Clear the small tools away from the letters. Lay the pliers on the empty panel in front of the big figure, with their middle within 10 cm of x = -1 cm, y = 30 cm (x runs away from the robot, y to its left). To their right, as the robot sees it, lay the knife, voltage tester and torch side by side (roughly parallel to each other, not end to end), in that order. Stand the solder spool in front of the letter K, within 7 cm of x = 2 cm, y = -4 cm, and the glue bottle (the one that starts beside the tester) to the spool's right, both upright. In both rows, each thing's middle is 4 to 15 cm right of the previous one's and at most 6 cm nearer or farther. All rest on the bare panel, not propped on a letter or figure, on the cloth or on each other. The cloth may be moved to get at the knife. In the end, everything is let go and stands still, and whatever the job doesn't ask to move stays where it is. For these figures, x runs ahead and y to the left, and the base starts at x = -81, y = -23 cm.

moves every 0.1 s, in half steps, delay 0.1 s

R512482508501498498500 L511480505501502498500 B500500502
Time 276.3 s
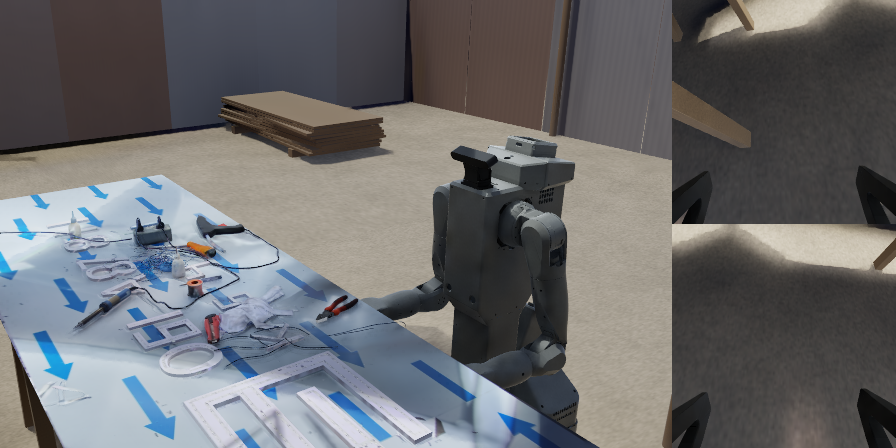C520 R470826782430560462443486581089e600798860 L550829666438563452448513585089e674798754 E500522

R521462519501496496500 L521462511504504498500
R535434530502492494500 L536434521504506498500
R546426542504492493500 L549420520503508495500
R546418550507492493500 L552414522504508493500
R550418545505490492500 L551412524504508493500
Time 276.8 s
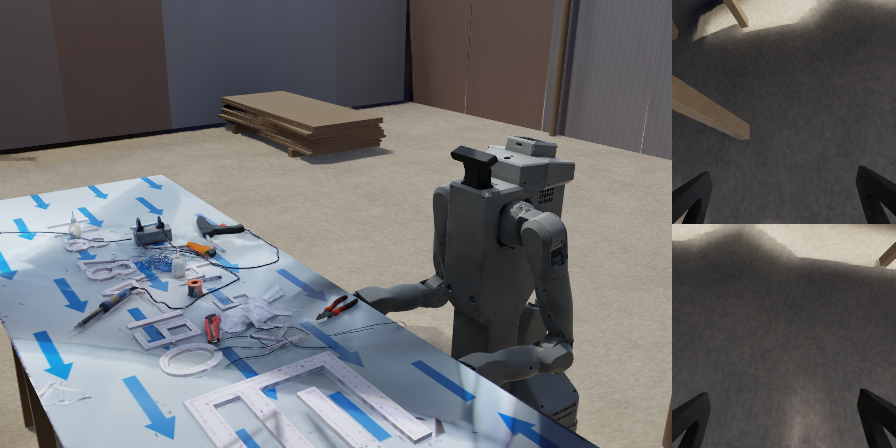C520 R478813786435564460440488579089e602797867 L558816671439566457452512587089e681797752 E500522

R551424546508490491500 L547408523503510495500
R528444530508494496500 L536442511502508494500e623408313
R533432534512492493500e337382716 L542428513504510491500e624388282
R548402536512488489500e313352724 L551400521506512487500e622362255
R557370544513484487500e296322727 L558370531507516486500e621334239
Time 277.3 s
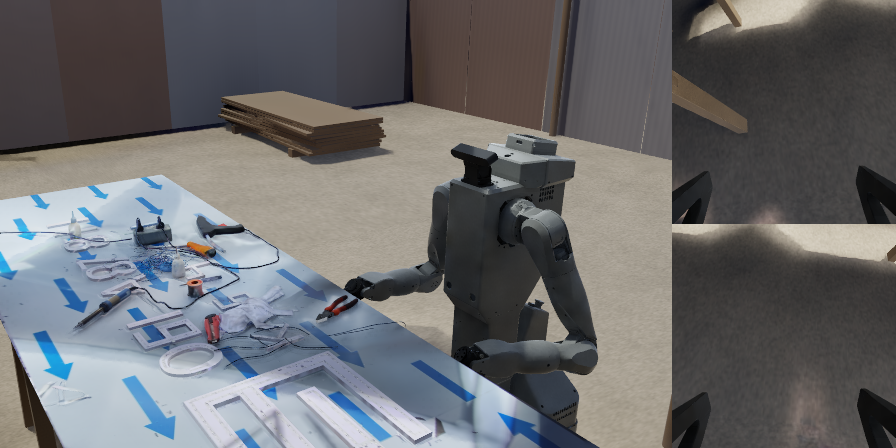C520 R484803791439567457436490576089e595790887 L564804674437568462455509589089e695789737 E500522

R567350547517480485500e278292725 L563350539508518481500e612306227
R564370544517482485500e295296700 L558370536508516481500e595310249
R573352545519480482500e285270694 L560350544508520477500e585284243
R570374543521482483500e303276672 L555374541507518478500e573292265
R574354541522478481500e303264655 L555354543508520477500e558280273
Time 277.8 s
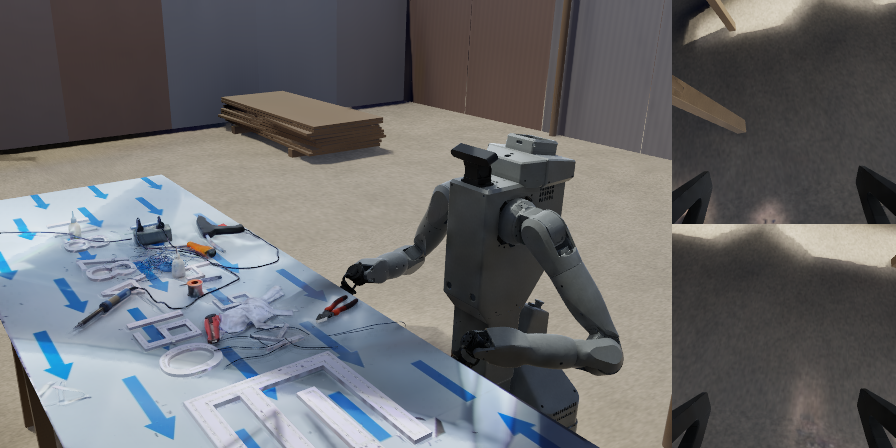C520 R487790793442568455433492573089e578778904 L567791676436569466459507591089e705777715 E500522

R566374538521482483500e319272637 L551376538507518478500e548290295
R569354538524480482500e323266621 L550356540506520476500e536284303
R558374536522482485500e343278605 L545378537505516477500e529296328
R556354532523480484500e345274587 L541360536505520477500e515292335
R553336528523478484500e345258573 L536342536506522476500e504274337
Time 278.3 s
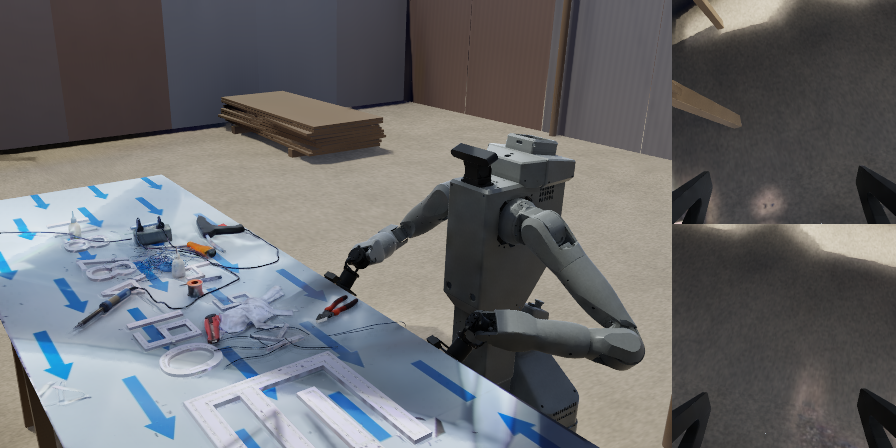C520 R493777794450573453427493568089e560760917 L570777680437573473466506594089e710759694 E500522

R543360526520482487500e367276561 L530366527504518479500e500290361
R539344521519480489500e374278546 L524352525502518479500e491290372
R534330517519478489500e379268535 L521340523502520479500e481286383
R523356515517484492500e405298528 L516364513501516484500e485312406
R520342513517484492500e410284520 L513352509499516483500e481304416
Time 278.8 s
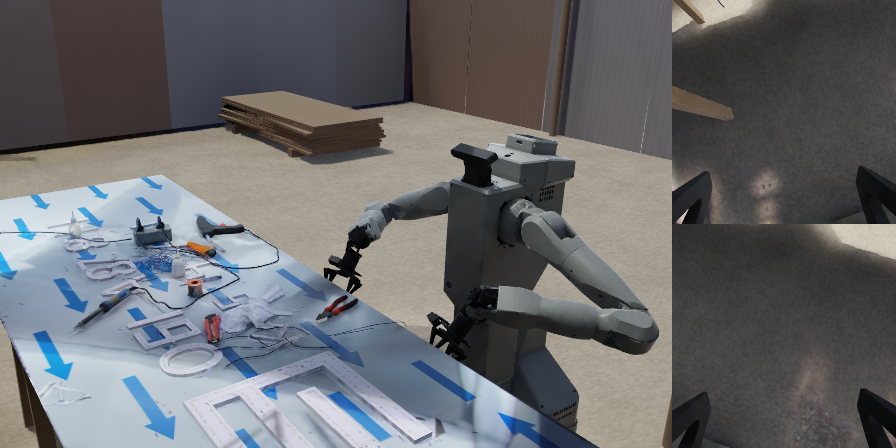C520 R498761794459578453420494560089e544738923 L572760685441579482476504597089e709737676 E500522

R522326510517482489500e412252517 L512340510502518482500e479274422
R518344512515484491500e430274516 L512362508501514484500e484302437
R514356519514488493500e442290519 L514374504502510487500e491320448
R516328520517482489500e444248520 L517346507503514488500e494288451
R506376530512494493500e460270529 L522394493500506488500e505308460
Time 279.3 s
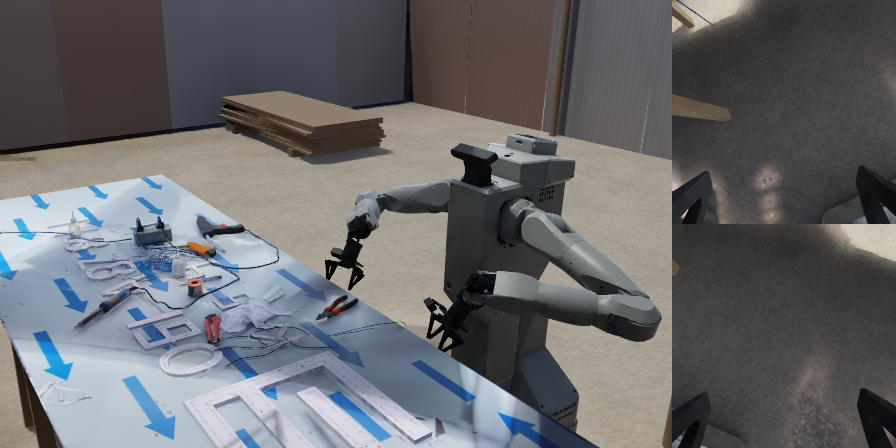C520 R501752791464580453416494554089e535725922 L570751688443581487483504598089e705722669 E500522

R507348529515488491500e460266524 L520366494503510485500e504308462
R505346532513490492500e467268524 L518348498503510488500e501286465
R507354529518484488500e470240521 L521374497504514483500e501284469
R516350520515482488500e472244517 L514366507504516486500e497278472
R506392535516488487500e482274524 L524408492505510484500e507306478
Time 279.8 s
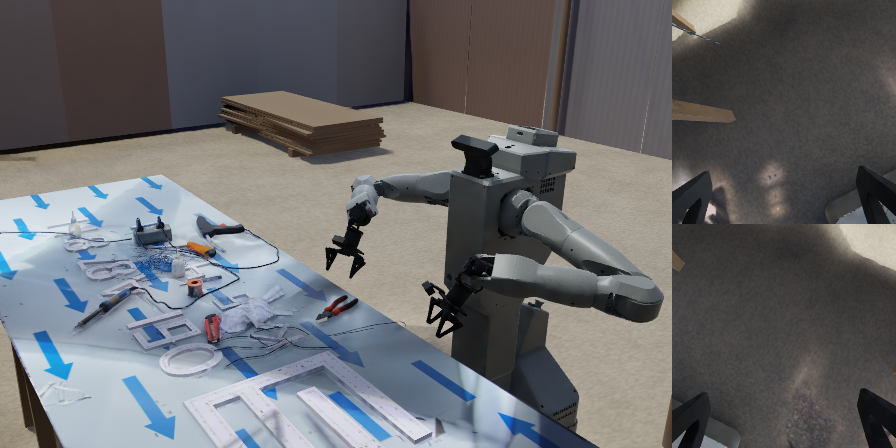C520 R502740789465581454414492550089e531710921 L569739689444582488487506599089e703707665 E500522

R507366529513484487500e483260522 L519382496505514484500e507290478
R501382534515484488500e489268524 L522396488504514483500e509296482
R499400542519482486500e492276526 L527414484504516479500e510304485
R508384532513480487500e495270526 L521396497507520486500e512294486
R500388536513480487500e498268525 L524402489505520484500e512290489
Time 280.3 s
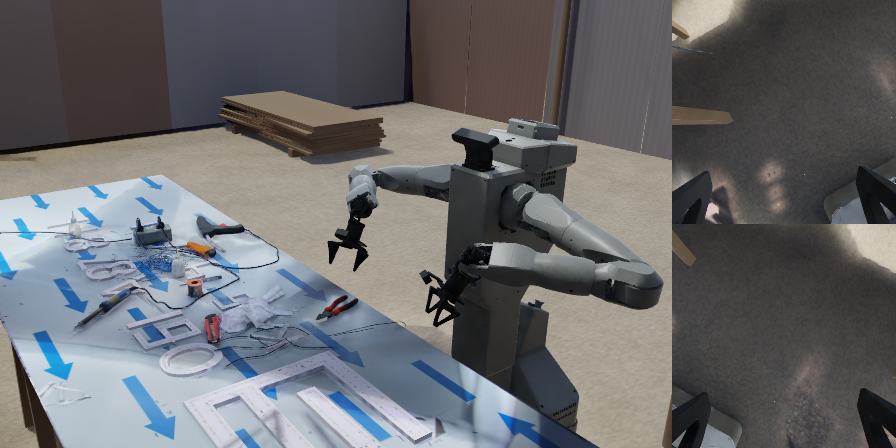C520 R505733787469583454411492545089e527697920 L568732693445583491492506600089e700696663 E500522

R494402542515482488500e501276524 L525412483504518483500e514296490
R490422544516482487500e502288525 L529432478505518482500e513306492
R492446549522480485500e502302523 L533456476505520474500e512316493
R495446540515476488460e506312523 L526454481505526482480e513324494
R493460541515476488460e504324519 L527468477503524481480e511334495
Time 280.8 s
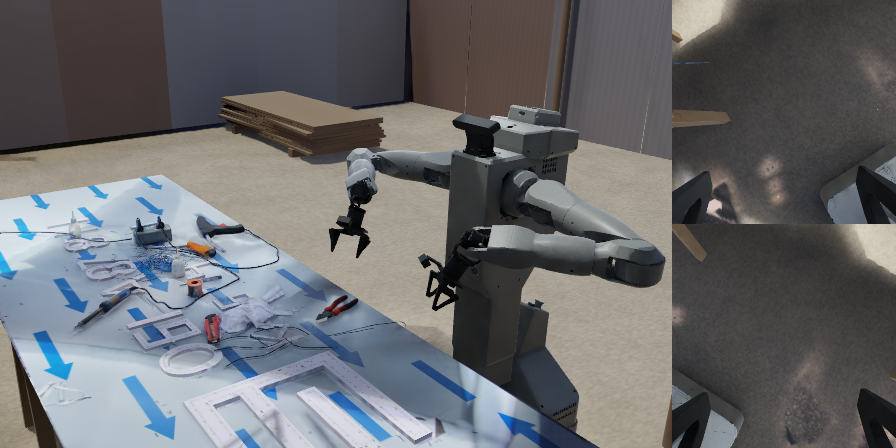C520 R506720786473584454409493541082e525680919 L568720695447585494497505600085e699679662 E500522

R489476543518478488460e503336517 L529486474504524479490e508344496
R488492544523478487480e501348513 L530502472503524473500e503354495
R491488535515470488495e504358512 L524496478503530481500e505362496
R490500534517472489500e500370507 L524508478503528481500e499372494
R489510536518474490500e496380502 L525518476503526478500e494380494
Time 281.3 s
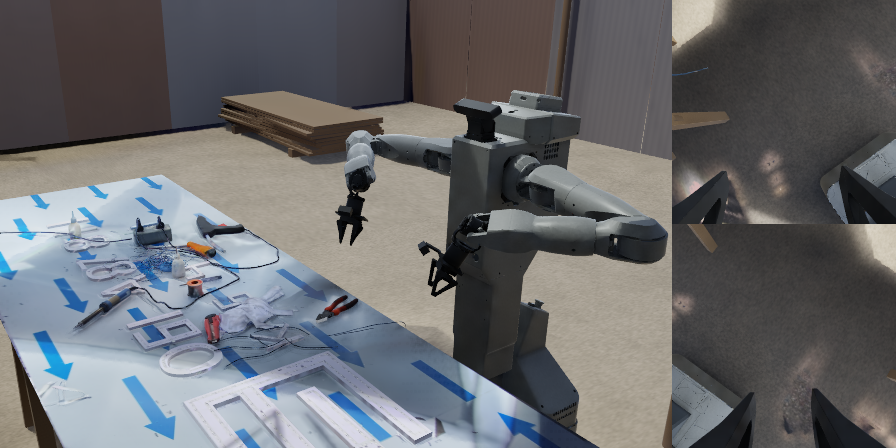C520 R507711786478587455406494534033e524662919 L568710696449586498504504600069e698662661 E500522

R487518534524478489500e493392496 L525528473500524474500e487390494
R492508523514470493500e492400495 L519520482500532481500e486398493
R491508521516474494500e490412489 L517522482500528481500e481406492
R490504515514482497500e487424484 L514522483498524482500e475416491
R488490507514492497500 L508516484496516481500e468426491
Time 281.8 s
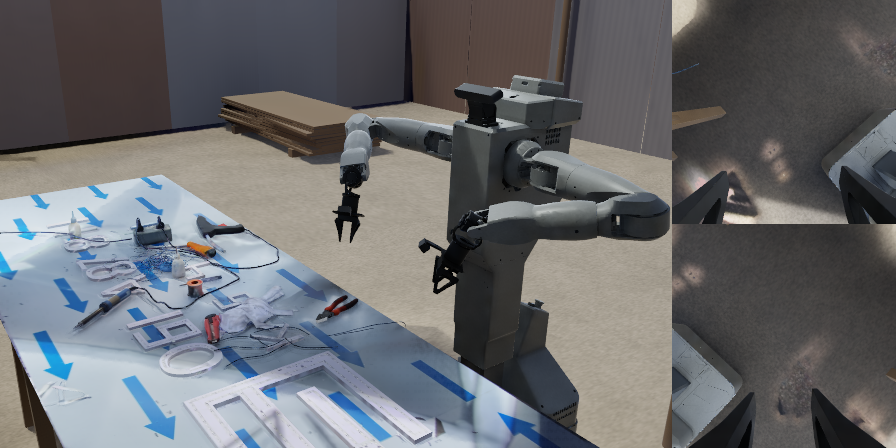C520 R506712791488591461402496521033e524645918 L571710694457590505516502599069e697647660 E500522

R497456491503484499500 L496474492498518492500
R506464494504486498500 L491458499499512497500
R498478503511496498500e489444483 L499472494497504491500e479440496
R503470499508486498500e485434478 L500472500499512490500e473432494
R506472499509486497500e485432476 L501476503500512488500e470430495
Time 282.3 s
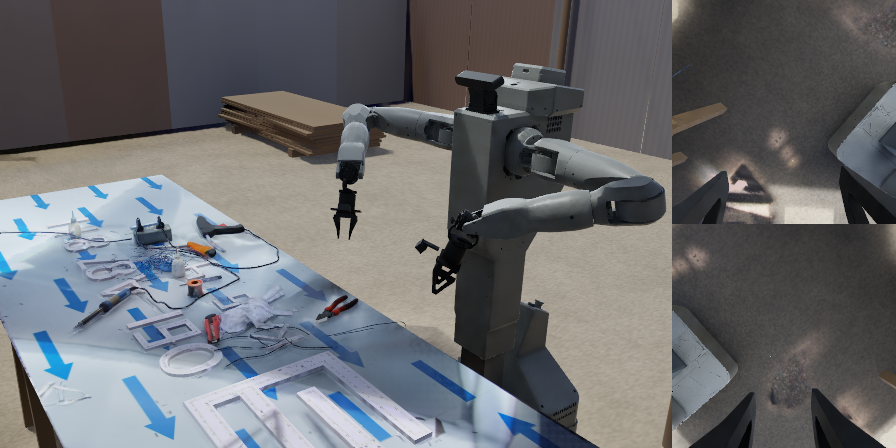C520 R505708790492593464401496511033e521635915 L571708694464593508529503596069e692635659 E500522

R503476499514496497500e485434476 L499478497496504488500e468432494
R504468498509488497500e483430475 L497468501497512491500e468428494
R507472500509488497500e485432476 L501472506499512490500e468430494
R502476501512496500500e486434474 L500478500498502489500e469434496
R504470498510486499500e484432473 L498470499497512491500e467430495
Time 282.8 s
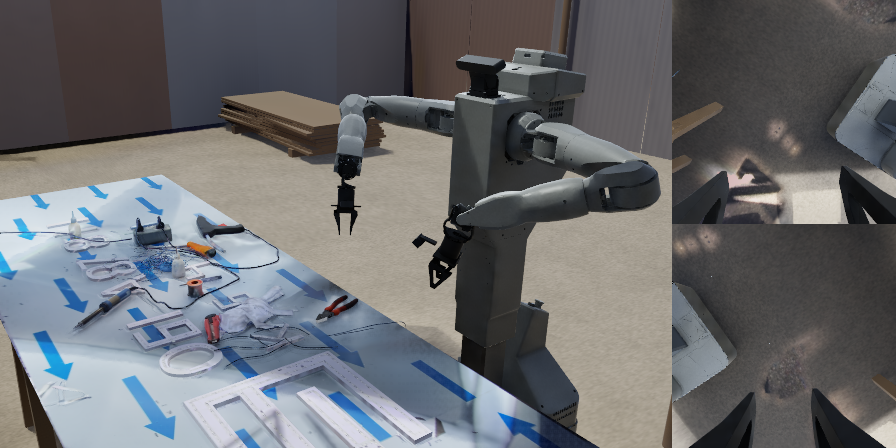C520 R506703788496595468400496500033e518625910 L570704695470595511539502592069e686625658 E500522

R509474501514488497500e485436471 L502476504497512486500e466434497
R505462496511482498500e482430469 L498466503498518489500e462430496
R504468498514490500500e485434471 L497470501494508487500e464432496
R503464495512482500500e483432465 L496464502495518489500e462430496
R506472499514488500500e485438468 L501472503494510487500e465436499
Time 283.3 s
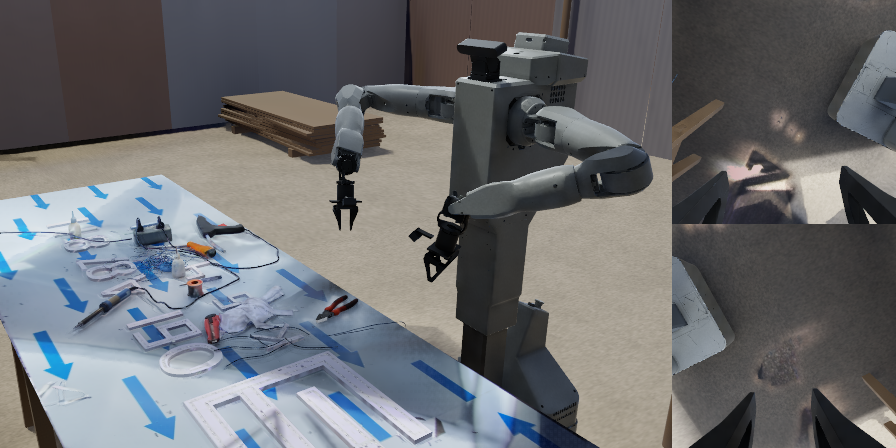C520 R507699787500597475401497486033e515615904 L569700696479597512552501586069e679615657 E500522

R505464496512482500500e484434463 L497464505495518489500e458432499
R506470499513490502500e488438468 L498472503493508488500e464438500
R508462496515484503500e484436463 L497466505490516486500e458434499
R509456494519476503500e482434455 L497458508488524485500e452432500
R509448489522470507500e479430448 L493450510487530484500e445430500
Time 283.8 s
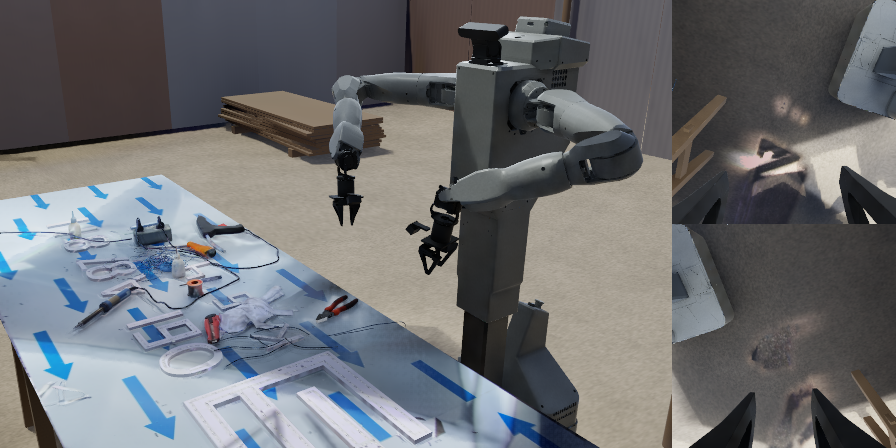C520 R508694786503599484405498470033e511605897 L569695697488599510565500576069e671605657 E500522

R509446487519470508500e480430446 L490446512485530486500e441430502
R508450488517474507500e484444456 L490452508485528490500e451442501
R507456493514478507500e487458465 L493456507488524492500e466460501
R505470496507488504500 L499472504494512494500
R503484499 L500488500
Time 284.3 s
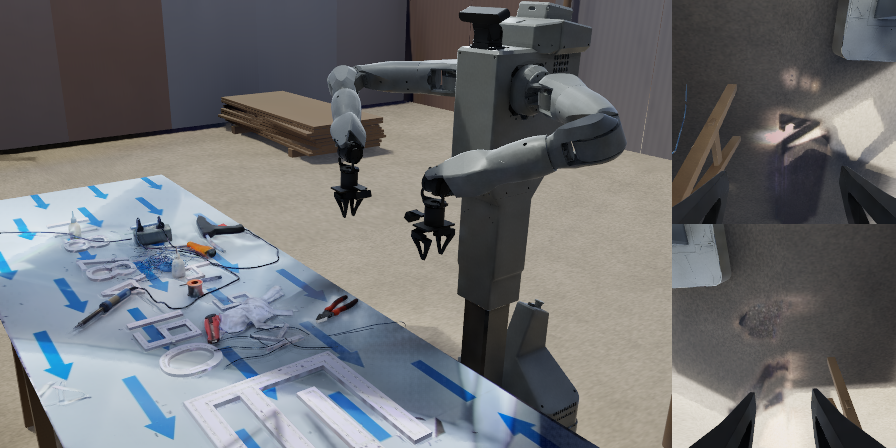C520 R510685784499600498415498448033e507595887 L567685700499600500581500558069e661596657 E500522

R501494503 L499496497
R499496504 L502498497
R499496504 L502498497
R499496504 L502498497
R498496503 L501498496
L499496497
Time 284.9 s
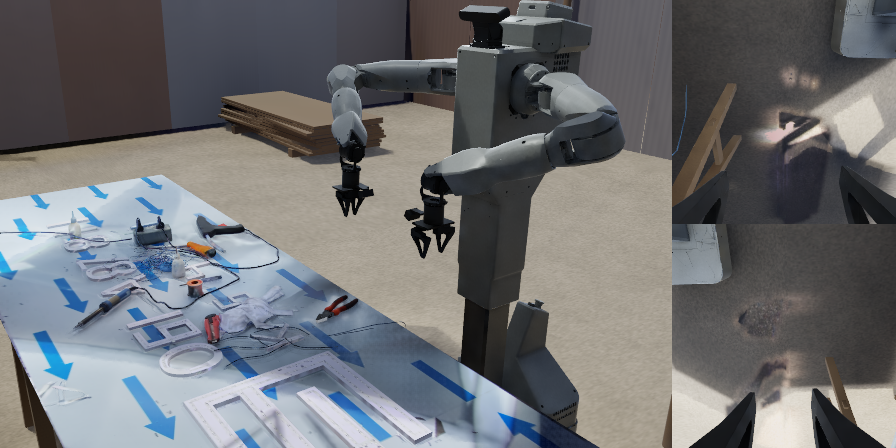C520 R511684783499600499415499447033e507594886 L568685700500600500582500557069e660595657 E500525

L499496497
L501496498
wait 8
E500660
E500660
E500620
E500545
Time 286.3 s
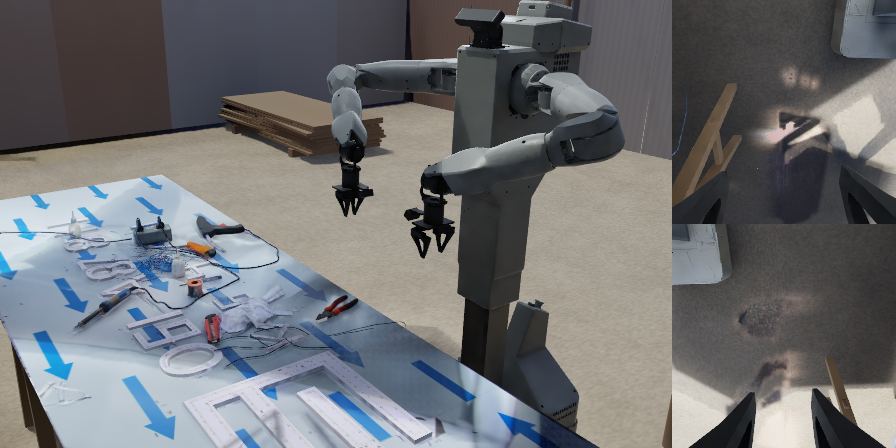C520 R511684784499600499415499447033e507594886 L567685700500600500582500558069e660594657 E500546

E500505
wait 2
B505501500
B510503500
B514504500
B518505500
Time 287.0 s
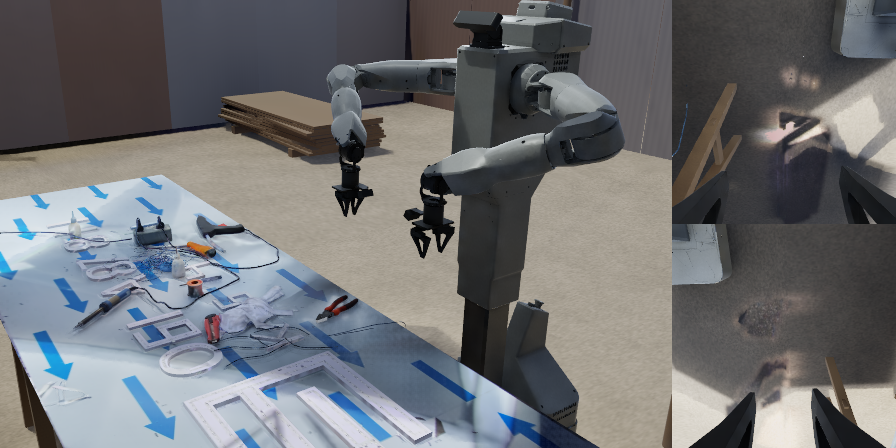C520 R510684783499600499415499447033e507594886 L567685699500600500582500558069e660594656 E500554

B519506500
B520507500
B520507500
B520507500
B520507500
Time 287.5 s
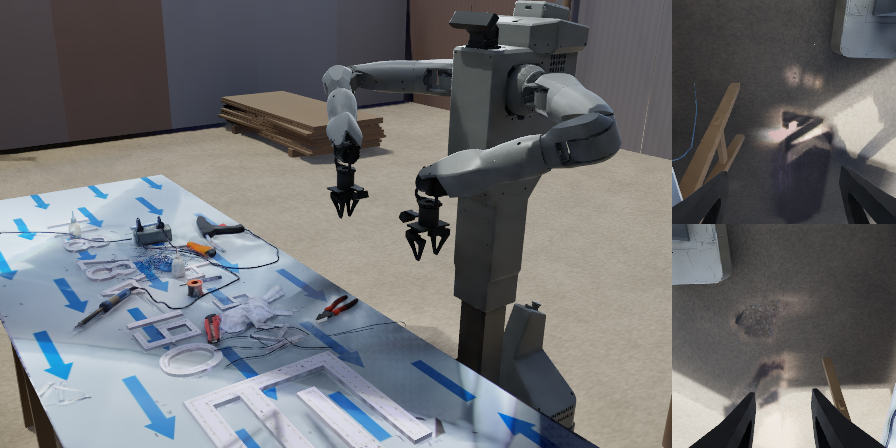C520 R506684779499600499415499447033e503594882 L563685695500600500582500558069e656594652 E500554

B520507500
B520507500
B520507500
B520507500
B520507500
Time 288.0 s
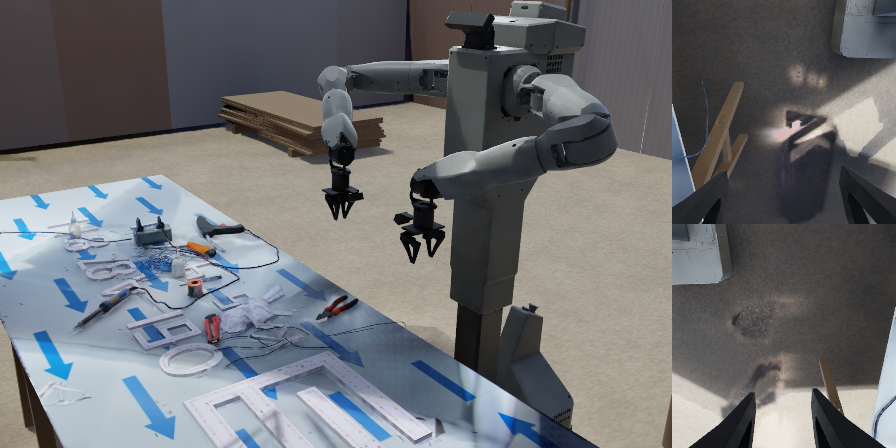C520 R502684774499600499415499447033e499594877 L559685690500600500582500558069e652594647 E500554

B520507500
B520506500
B520506500
B520506500
B520507500
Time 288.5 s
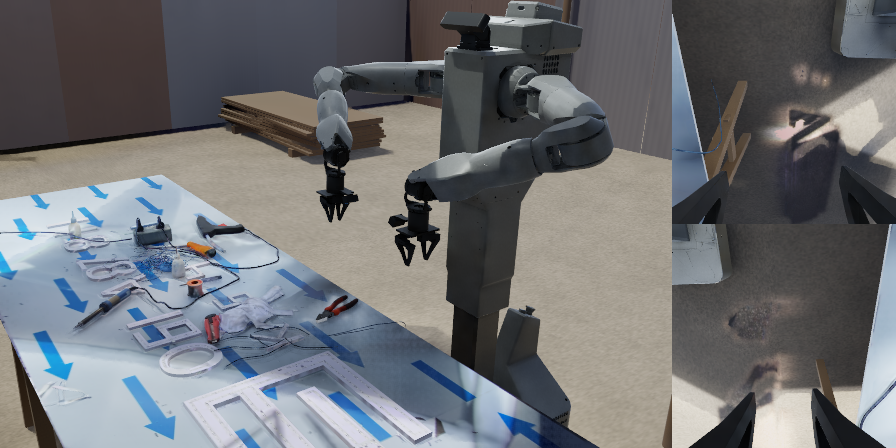C520 R498684769499600499415499447033e494594872 L555685685500600500582500558069e647594642 E500554

B520507500
B519507500
B519507500
B519507500
B520507500
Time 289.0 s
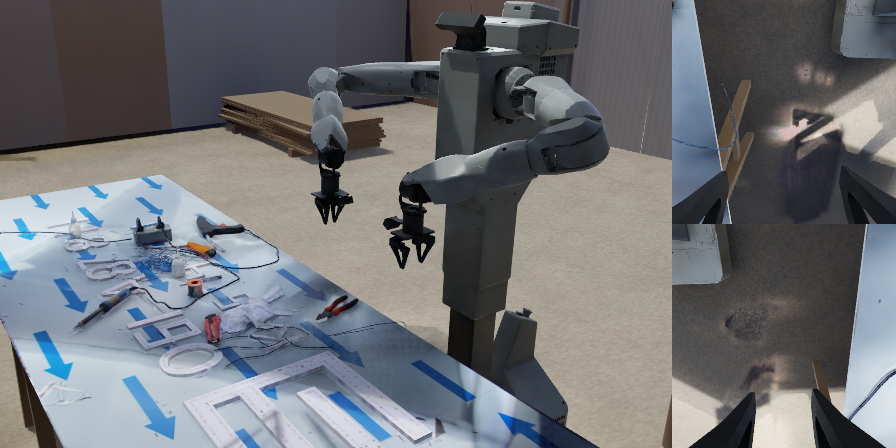C520 R494684764499600499415499447033e490594867 L551685681500600500582500558069e643594637 E500554

B520507500
B520507500
B520507500
B520507500
B520507500
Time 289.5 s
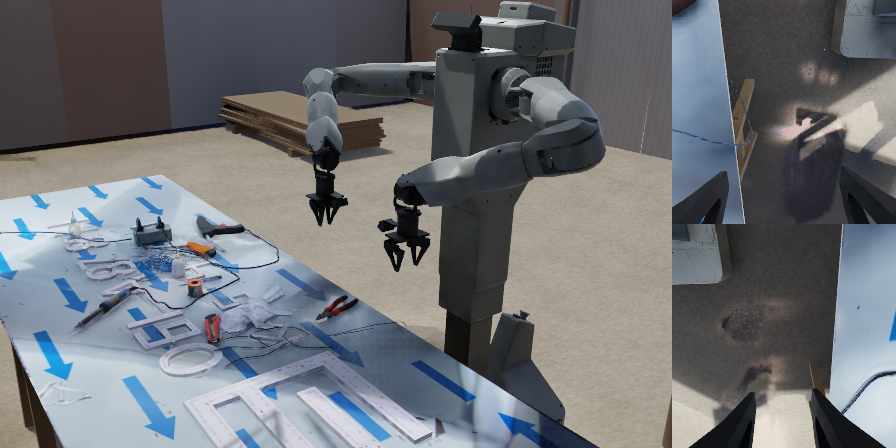C520 R490684759499600499415499447033e486594862 L547685676500600500582500558069e639594633 E500554

B520506500
B520506500
B520506501
B520507501
B520507500
